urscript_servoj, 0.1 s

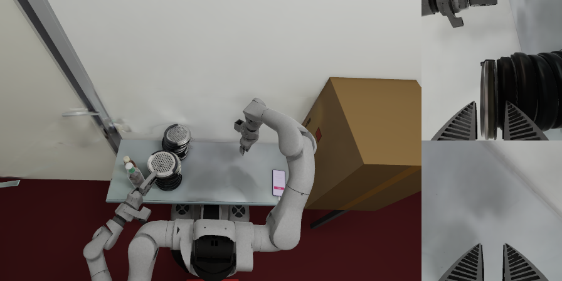R joints 48 -15 -149 -84 118 -60 23, 512 -170 125, 0 0 -100, 70 -71 0, 29. L joints 147 6 -55 -134 53 -58 7, 308 293 194, 89 -45 -7, -2 11 -99, 39. Camera -152 25 1295, 53 0 -85, 4 -100 3
servoj([0.8454, -0.2553, -2.5997, -1.4585, 2.0606, -1.0475, 0.3948]) # right
rq_move(194) # right
servoj([2.5685, 0.0983, -0.9624, -2.3306, 0.9183, -1.0126, 0.1206]) # left
rq_move(172) # left

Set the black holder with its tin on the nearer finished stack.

rq_move(191) # right
servoj([2.5858, 0.0871, -0.9929, -2.3159, 0.9271, -1.0420, 0.1550]) # left
rq_move(169) # left
